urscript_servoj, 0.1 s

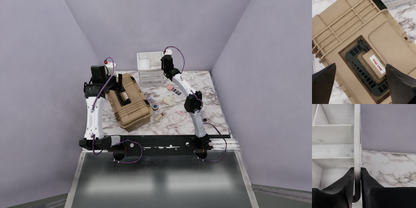R joints 27 137 135 -15 22 6, 626 -50 244, 96 7 -28, 8 -100 0, 9. L joints 1 74 97 -59 9 7, 326 290 347, 80 -13 -58, -18 -98 -3, 75. Camera -173 42 953, 49 -2 -87, -2 -100 1
servoj([0.4770, 2.3897, 2.3648, -0.2675, 0.3826, 0.1009]) # right
rq_move(228) # right
servoj([0.0178, 1.2905, 1.6950, -1.0243, 0.1558, 0.1270]) # left
rq_move(35) # left

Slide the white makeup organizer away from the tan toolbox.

servoj([0.4192, 2.3159, 2.2909, -0.1856, 0.3604, 0.0719]) # right
rq_move(255) # right
servoj([0.0997, 1.3423, 1.7907, -1.3108, 0.2593, 0.2371]) # left
rq_move(20) # left
